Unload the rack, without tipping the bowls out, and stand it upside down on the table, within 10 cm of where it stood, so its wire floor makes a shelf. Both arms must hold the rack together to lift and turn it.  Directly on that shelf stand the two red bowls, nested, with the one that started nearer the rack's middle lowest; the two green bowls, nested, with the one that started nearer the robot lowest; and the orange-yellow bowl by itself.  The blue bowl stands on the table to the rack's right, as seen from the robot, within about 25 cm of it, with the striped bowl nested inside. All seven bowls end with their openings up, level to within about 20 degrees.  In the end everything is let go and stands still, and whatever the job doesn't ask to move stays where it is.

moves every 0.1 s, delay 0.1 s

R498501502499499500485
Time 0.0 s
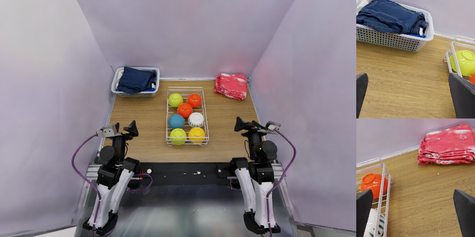C560 R587660342509492599595530494086 L433663337493488599597475504086

R496501503498499499485
R489503508495497497489
R485505512493496496500
R483506518490497493500
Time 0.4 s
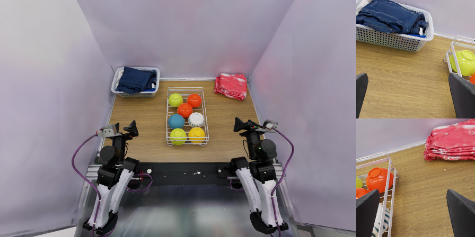C560 R580663344498498600596529502072 L433663337493488599597475504086

R483503522488499491500
R478499524488497491500
R474492524489494491500
R483488518494496494500
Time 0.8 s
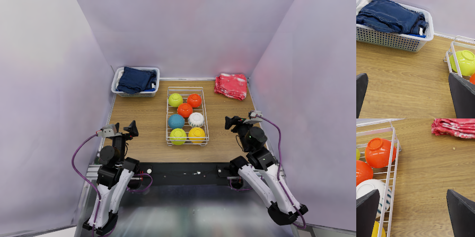C560 R572670351493516598598520504072 L433663337493488599597475504086

R481487517495495494500
R475489518493492495500
R476487515495492496500
R472491518492491495500
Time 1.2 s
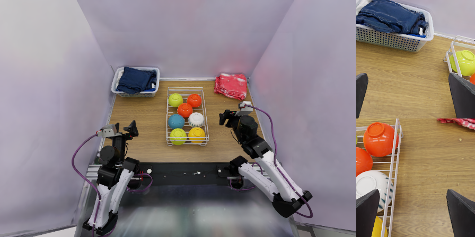C560 R565672359490530595599512507072 L433663337493488599597475504086

R470494518490489494500
R474489515493490496500
R471488518492489496500
R468496517490488494500
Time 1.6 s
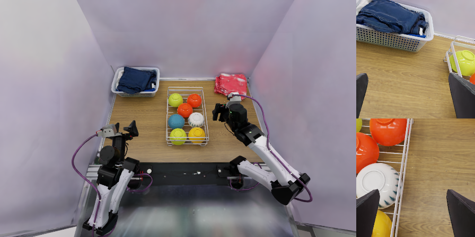C560 R557675365485543589599507513072 L433663337493488599597475504086

R472490514492489496500
R469492516491488495500
R469494516490488494500
R473492515492489495500
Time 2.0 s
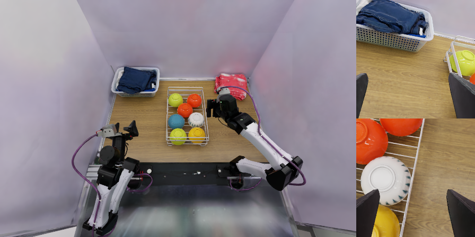C560 R548678371481555581598503521072 L433663337493488599597475504086

R470495516490488495500
R470497515488488494500
R473492514491489495500
R470496515489488494500
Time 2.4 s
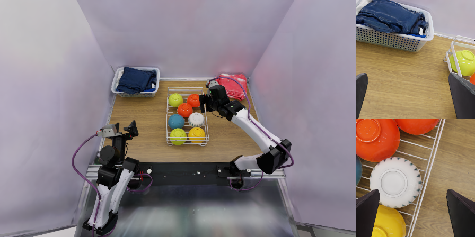C560 R537680379477568570595500531072 L433663337493488599597475504086

R471500513487488493500
R476495511490490495500
R475498511489489495500
R476501507487488494500
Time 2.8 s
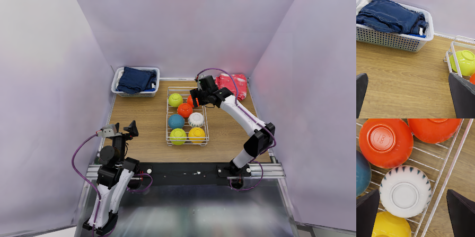C560 R530683385476576560592499538071 L433663337493488599597475504086

R472496512487488494500
R472499512487488494500
R477504505488489494500
R481503502489489494500
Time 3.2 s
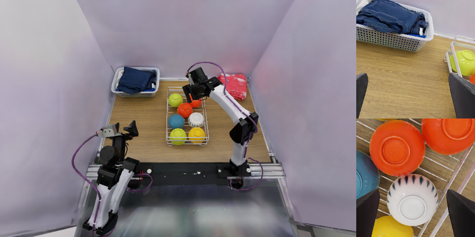C560 R520686393476585547588499547071 L433663337493488599597475504086

R482508501491490495500
R483511502492491496500
R489512497493493497500
R492511496494495497500
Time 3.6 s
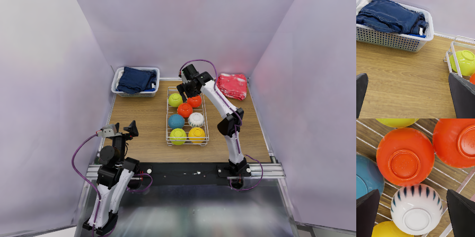C560 R514691397476589540585499553071 L433663337493488599597475504086

R494506496496496499500
R492502498498496500500
R493501498498496500500
R493500498499497500500
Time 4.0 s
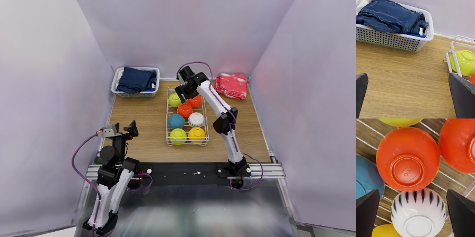C560 R512697397478591535584499554071 L433663337493488599597475504086

R495497497499497500500
R497497495
R496496497
R496498497499498500500
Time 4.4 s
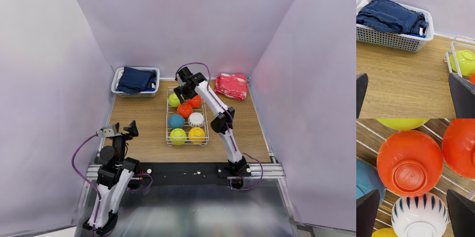C560 R511699398479592533583499555071 L433663337493488599597475504086

R496501498
R496500498
R498497495
R499493495
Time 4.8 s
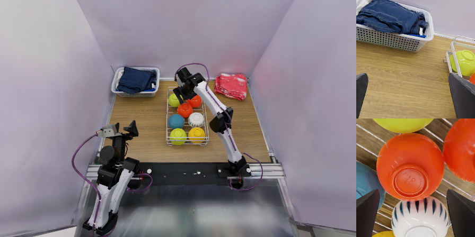C560 R510701399479592532583499555071 L433663337493488599597475504086

R499493495
R499493495
R499493495
R499493495
R499493496
R499493498
